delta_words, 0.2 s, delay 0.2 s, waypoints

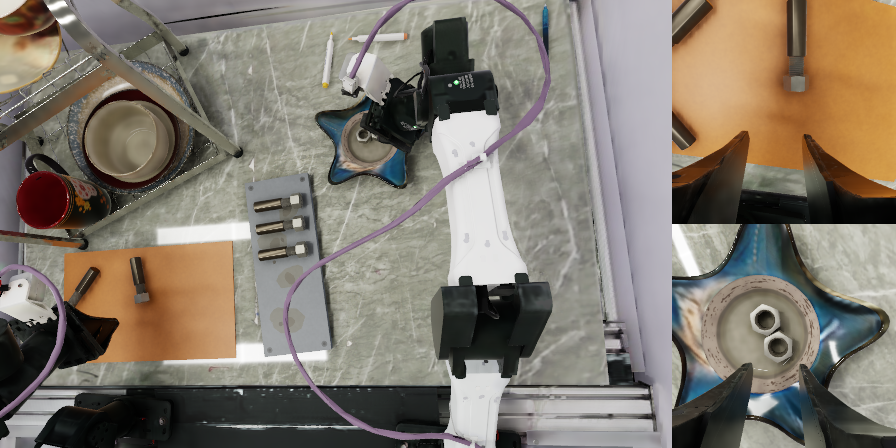R -11 644 236, -66 72 22, 32 0 95, 40. L -499 604 -104, -7 85 53, 97 -7 25, 45. Camera 707, -14 98 10, 99 14 0

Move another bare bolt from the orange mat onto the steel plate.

R right 0 tipaway 0 close 1 L left 66 down 13 near 35 tipnear 4 ccw 23 tipleft 1 open 1
